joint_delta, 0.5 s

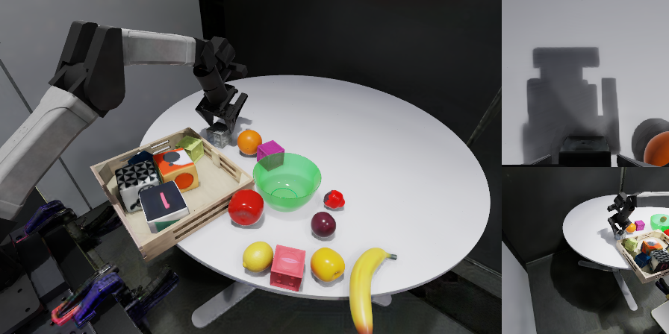R joints 10 154 137 -47 -1 0, 566 106 50, 43 9 -90, 19 -98 -1, 74. Camera 126 -430 484, 55 52 -65, 68 -73 0

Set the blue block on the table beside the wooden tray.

R507371387521490402500
